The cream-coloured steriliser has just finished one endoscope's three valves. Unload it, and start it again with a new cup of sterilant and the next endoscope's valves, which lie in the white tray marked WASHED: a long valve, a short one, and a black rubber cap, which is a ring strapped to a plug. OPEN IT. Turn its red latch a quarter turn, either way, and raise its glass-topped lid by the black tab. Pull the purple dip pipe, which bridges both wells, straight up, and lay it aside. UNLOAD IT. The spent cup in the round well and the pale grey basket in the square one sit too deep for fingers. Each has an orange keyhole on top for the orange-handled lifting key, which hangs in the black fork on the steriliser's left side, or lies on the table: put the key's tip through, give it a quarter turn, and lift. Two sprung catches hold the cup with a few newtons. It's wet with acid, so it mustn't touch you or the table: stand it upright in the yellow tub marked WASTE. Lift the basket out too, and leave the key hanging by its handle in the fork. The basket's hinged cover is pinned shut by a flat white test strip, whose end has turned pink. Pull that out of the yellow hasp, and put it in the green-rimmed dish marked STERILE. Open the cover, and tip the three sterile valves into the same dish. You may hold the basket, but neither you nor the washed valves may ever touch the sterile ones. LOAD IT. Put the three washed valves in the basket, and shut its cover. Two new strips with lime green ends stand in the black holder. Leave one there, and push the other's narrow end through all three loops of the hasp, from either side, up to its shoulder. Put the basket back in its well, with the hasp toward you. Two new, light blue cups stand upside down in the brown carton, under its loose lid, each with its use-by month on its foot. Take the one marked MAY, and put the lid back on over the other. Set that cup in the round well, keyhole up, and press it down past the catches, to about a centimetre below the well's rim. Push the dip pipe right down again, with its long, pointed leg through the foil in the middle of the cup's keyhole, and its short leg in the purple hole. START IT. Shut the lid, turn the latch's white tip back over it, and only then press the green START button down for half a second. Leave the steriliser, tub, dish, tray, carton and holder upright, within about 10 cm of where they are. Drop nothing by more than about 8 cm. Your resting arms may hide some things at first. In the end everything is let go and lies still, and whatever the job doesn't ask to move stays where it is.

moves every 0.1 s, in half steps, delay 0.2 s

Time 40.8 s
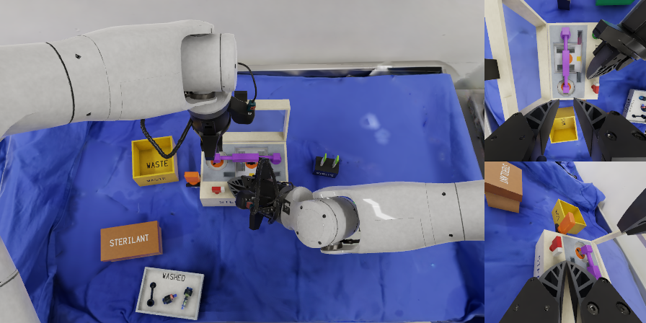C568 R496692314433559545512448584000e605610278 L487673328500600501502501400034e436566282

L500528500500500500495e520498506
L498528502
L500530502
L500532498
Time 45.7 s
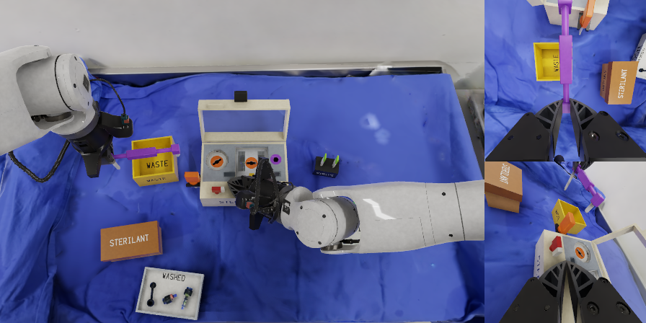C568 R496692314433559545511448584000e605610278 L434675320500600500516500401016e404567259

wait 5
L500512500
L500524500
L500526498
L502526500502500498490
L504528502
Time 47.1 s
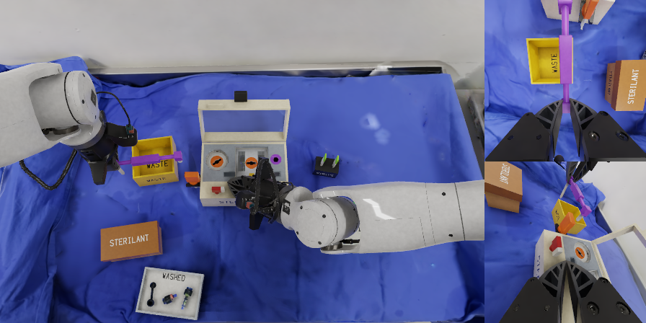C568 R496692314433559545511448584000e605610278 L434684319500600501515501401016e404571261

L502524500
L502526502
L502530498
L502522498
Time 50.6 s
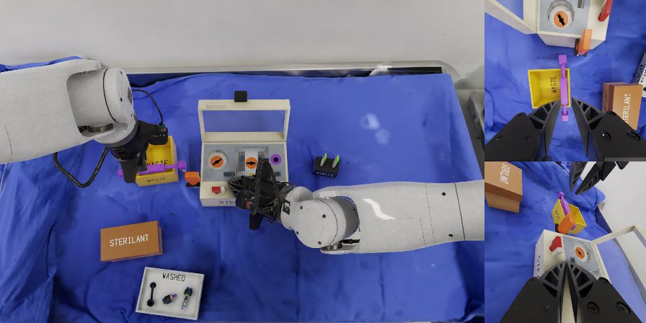C568 R496692314433559545511448584000e605610278 L457680320502600502510502401028e415566269

L577498473498512504500e562480524
L527500489500506504500e527492511
L506500501
hold
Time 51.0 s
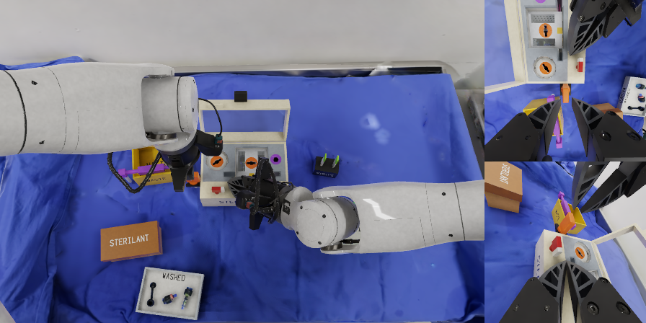C568 R496692314433559545511448584000e605610278 L474679315500600500502500400028e428561276

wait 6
L500512500500502500500
L500524500500504500500
L498520498
L496522498
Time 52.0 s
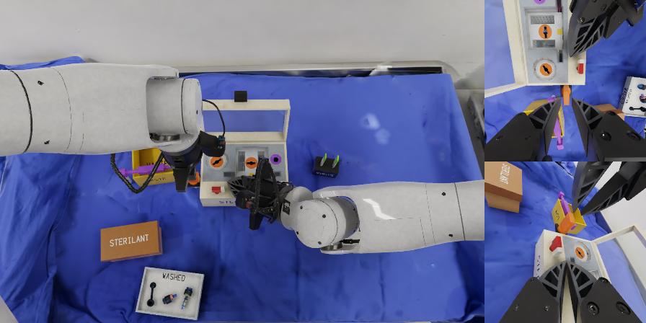C568 R496692314433559545511448584000e605610278 L475681315500600501501501400028e429562277

L498526500
L498528498
L498526498
L496524500
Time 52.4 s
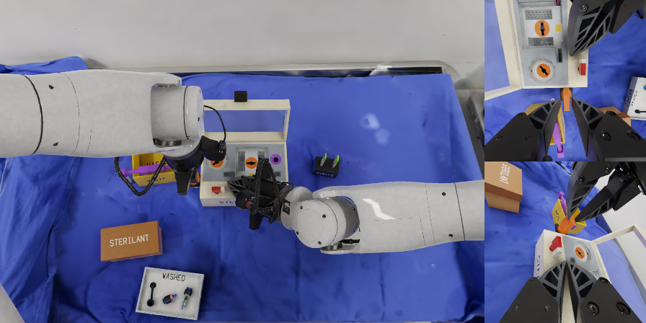C568 R496692314433559545511448584000e605610278 L475685315500600501501501400028e429564278

L496518498
L496514498
L498508500500500500472
L498504500500500500472
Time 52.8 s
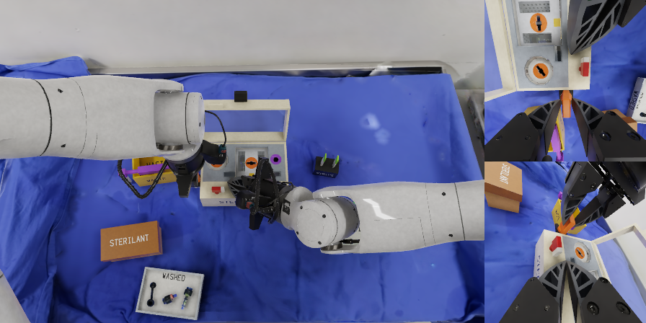C568 R496692314433559545511448584000e605610278 L474688315500600501501501400028e430567280

L498502500500502500486
L498502498500502500489
L496502498500500500489
L496502498500500500489
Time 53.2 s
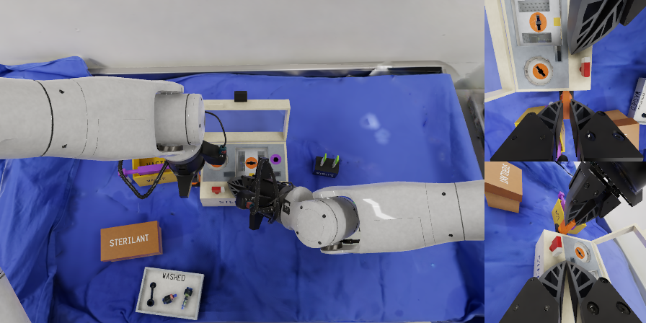C568 R496692315433559545511448584000e605610278 L474689315500600501500501400012e430567280

L496498498
L496494498
L486490499
L476490500
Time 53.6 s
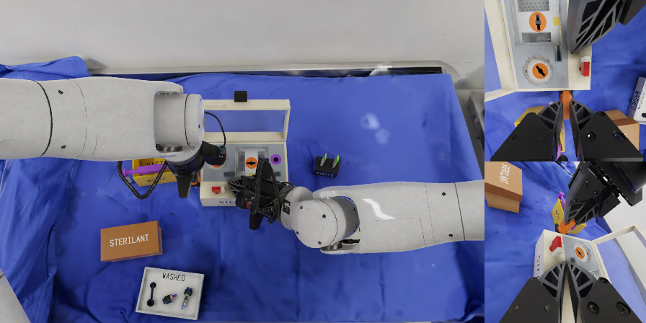C568 R496692315433559545511448584000e605610278 L474688315500600501500501400012e429566279

L476492502
L480480500
L480466500
L488442503
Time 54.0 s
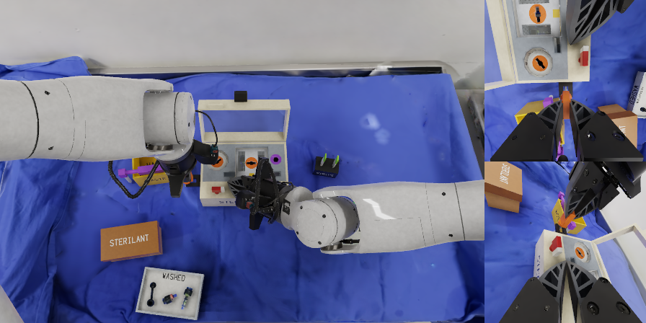C568 R496692315433559545511448584000e605610278 L470686315500600501500501400012e427564277

L496424504
L511426513
L522438520
L521456516
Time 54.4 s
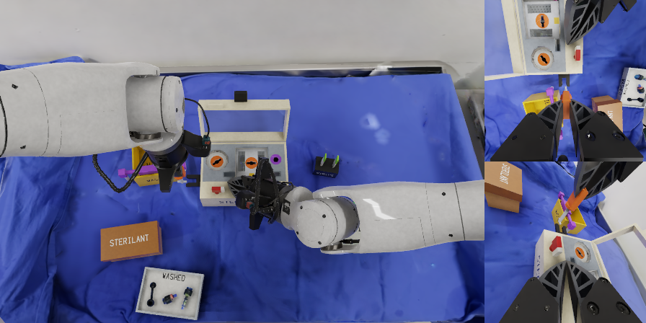C568 R496692315433559545511448584000e605610278 L469674315500600500500500400012e426558272

L515468513
L509482507
L506492505
hold
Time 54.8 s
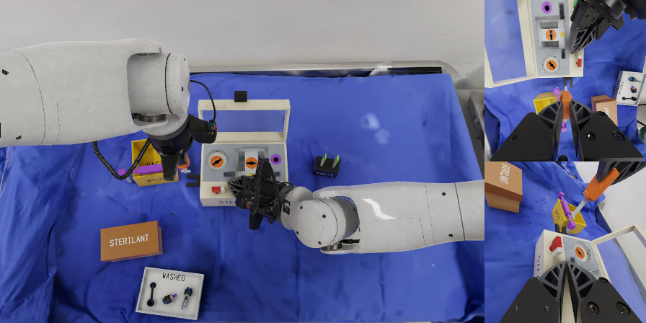C568 R496692315433559545511448584000e605610278 L472668318500600501500501400012e427555271

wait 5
L502500500498498500490e504500502
L506504499498494500490e512498505
L510508499496488500490e523494508
L514512499494482499490e535492511
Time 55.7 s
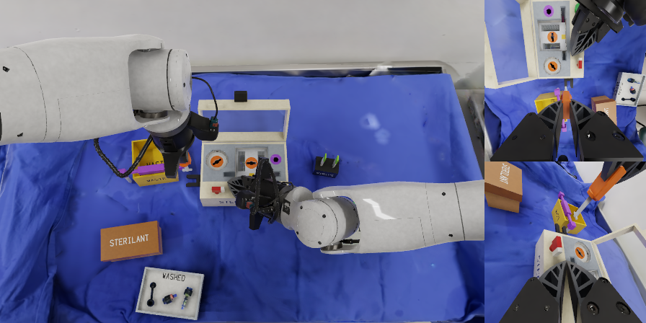C568 R496692315433559545511448584000e605610278 L473667318501600500502500400012e429554271

L518514506496478500490e545492514
L519516508496474502490e553492515
L519516510496470504490e559492516
L521516516498468504490e563494514
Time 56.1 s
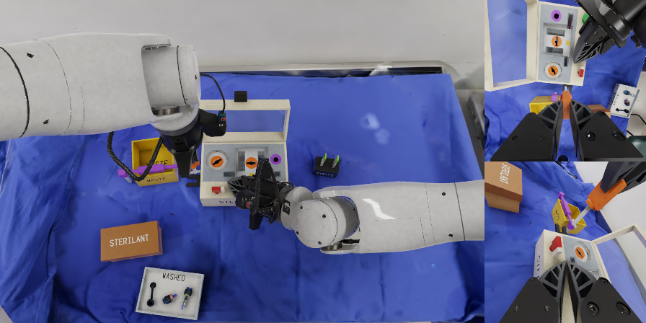C568 R496692315433559545511448584000e605610278 L477670318502600496518496402012e437553274

L520516520500468504490e565496512
L520514522502468504490e565496510
L518512524504470504490e564498506
L516510526503472506490e560500506
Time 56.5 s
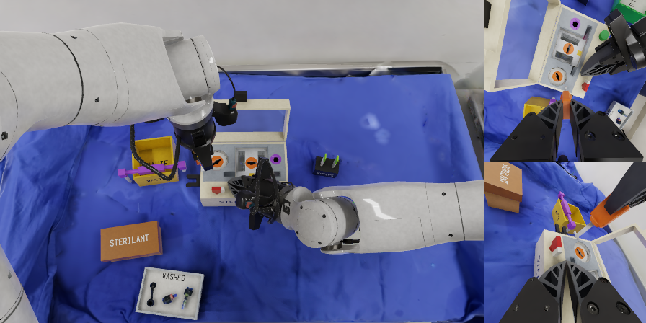C568 R496692315433559545511448584000e605610278 L483672321502600496542495409012e449551276

L514508525505476507490e552502503
L512508521506482505490e542504502
L507506513504486502490e532502501
L501504510502490502490e520502500
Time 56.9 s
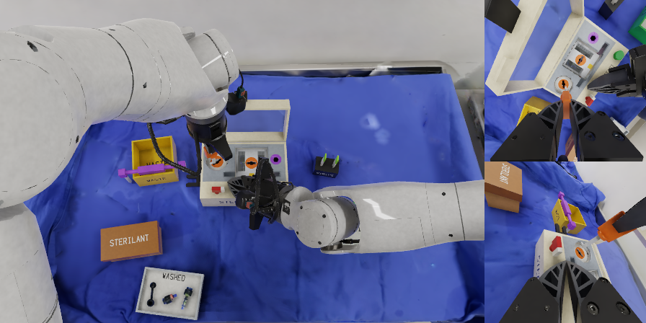C568 R496692315433559545511448584000e605610278 L487674326500600499558499418012e459551277

L497502506e508502501
L498502504
hold
hold
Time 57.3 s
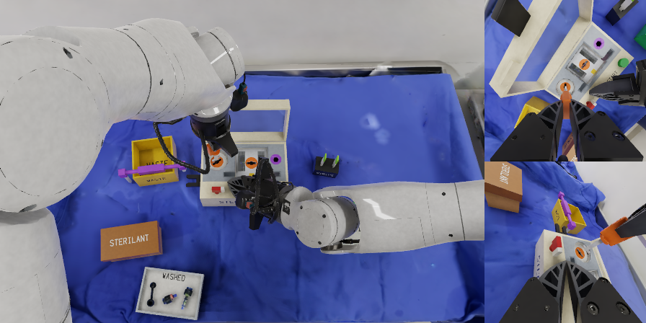C568 R496692315433559545511448584000e605610278 L487674327499600500561501421012e463552277

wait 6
L500504500
L500506500
L500506500
L502506502500502498490
L502506502
L500506502
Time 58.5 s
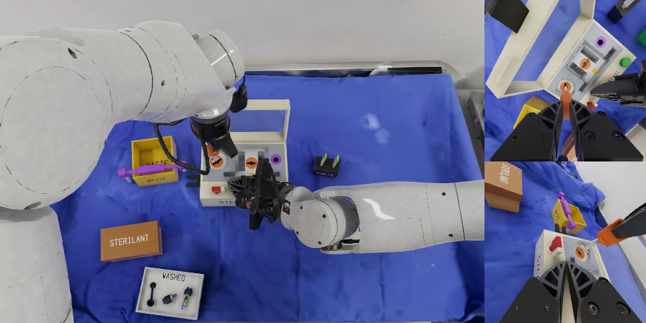C568 R496692315433559545511448584000e605610278 L487675327499600500561501421012e463553277

hold
L500504500e510502499
L502504500e510502499
L502504500
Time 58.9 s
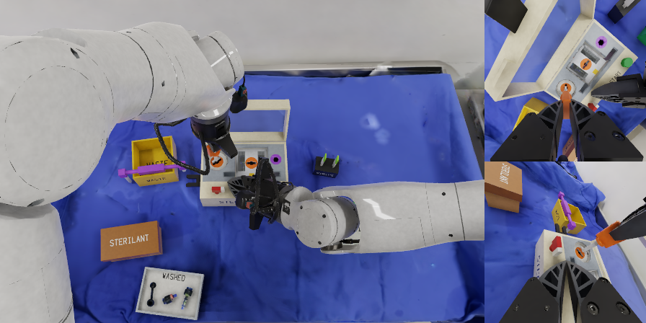C568 R496692315433559545511448584000e605610278 L487676327500600500561500421012e463553278

L502504500
L500506500
L500506500
L500506500
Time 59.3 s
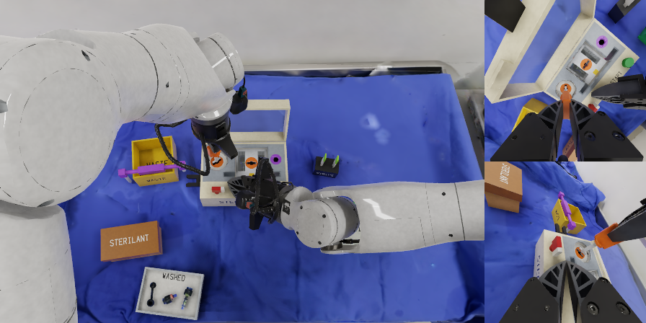C568 R496692315433559545511448584000e605610278 L487677327499600500561500420012e464554278

L502506500
L502506500
L502506500
L500506500
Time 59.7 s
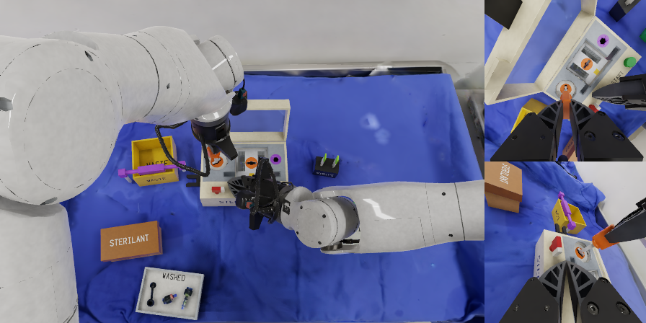C568 R496692315433559545511448584000e605610278 L487679327499600500561500420012e464554278

L500506500
L500506500
L502506500
L502506500
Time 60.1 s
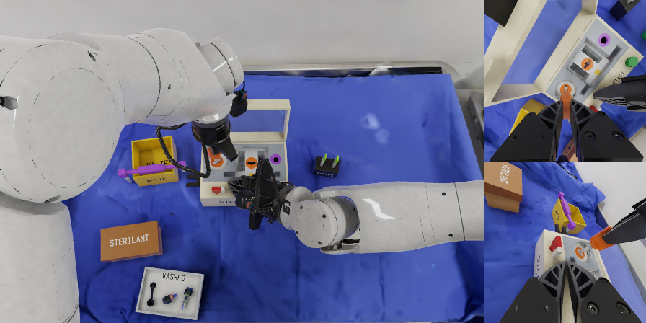C568 R496692315433559545511448584000e605610278 L487680327499600500561500420012e464555279

L500506500
L500504502
L500504502
L500506500
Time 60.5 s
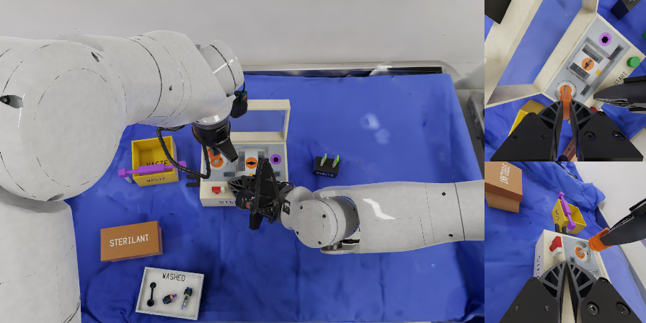C568 R496692315433559545511448584000e605610278 L487681327499600500561500420012e464556279

L500506500
L502504500
hold
hold
